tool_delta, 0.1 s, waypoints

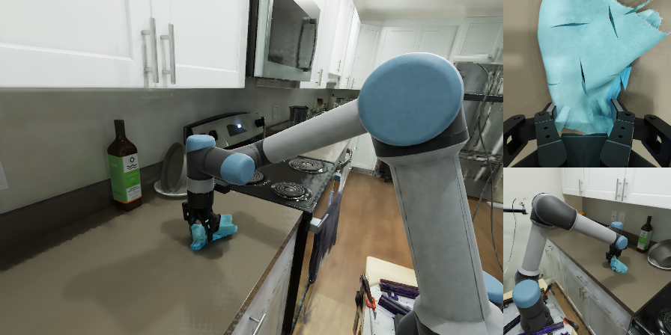R -125 454 630, 0 100 0, 83 0 -56, 55. Camera 480, 2 34 94, 100 -7 0

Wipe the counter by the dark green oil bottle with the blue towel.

R530495498500500499493
